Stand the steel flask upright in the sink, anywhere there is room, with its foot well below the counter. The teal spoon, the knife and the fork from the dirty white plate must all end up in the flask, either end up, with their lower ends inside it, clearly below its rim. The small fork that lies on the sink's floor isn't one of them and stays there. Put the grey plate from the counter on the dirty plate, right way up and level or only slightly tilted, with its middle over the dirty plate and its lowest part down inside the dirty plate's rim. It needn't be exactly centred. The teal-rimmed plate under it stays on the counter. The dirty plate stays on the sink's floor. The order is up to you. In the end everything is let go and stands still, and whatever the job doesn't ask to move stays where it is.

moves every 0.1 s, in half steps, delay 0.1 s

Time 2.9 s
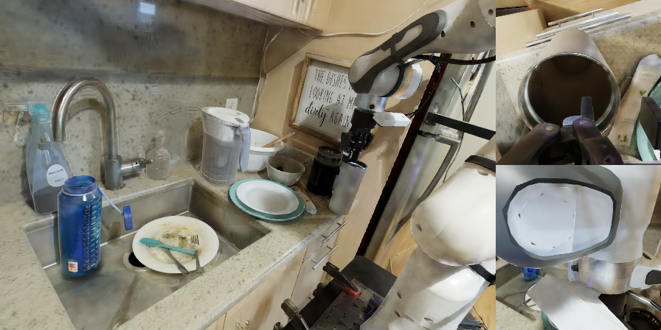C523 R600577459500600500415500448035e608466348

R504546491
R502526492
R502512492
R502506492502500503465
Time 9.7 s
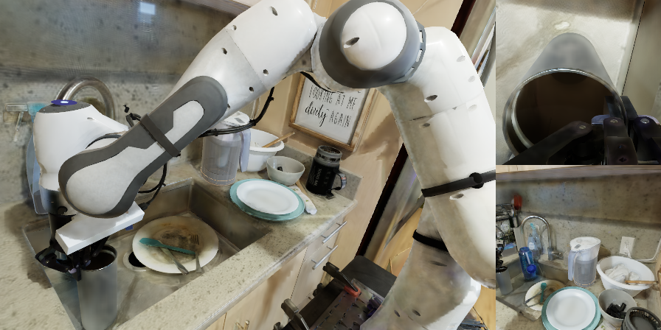C523 R435623355500600500445500416006e538497357

R503496498
R502496499
R502496499
R502496499
R502496499
R502498499
R503498501
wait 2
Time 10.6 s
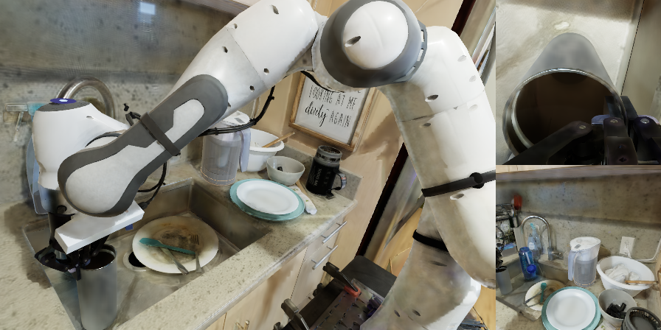C523 R435622355500600500445500416006e538497357

hold
R503502501500502500531
R503502501500502500531
R503502501500502500530
R504504500500502500520
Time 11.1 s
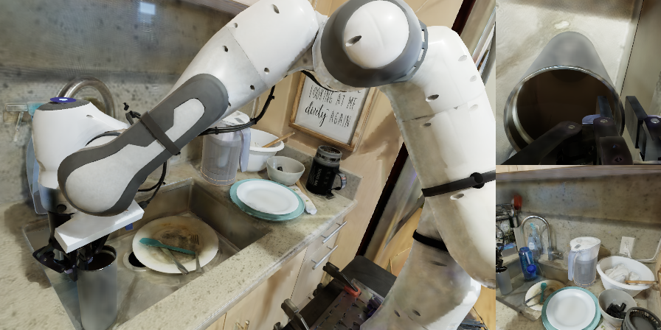C523 R435622355500600500445500416026e538497357

R506508499500502500510
R506508499
R503506498
hold
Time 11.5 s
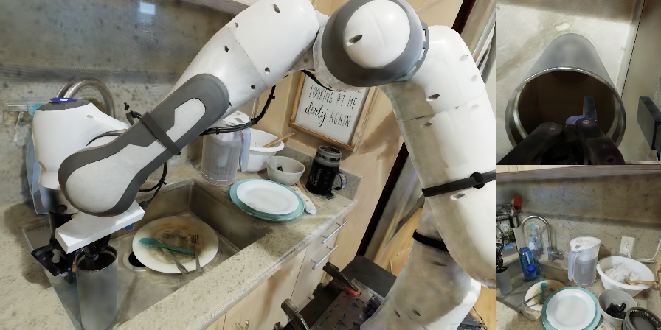C523 R436622355500600500445500417037e538497357

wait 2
R496500500
R496500500
hold
R498482501
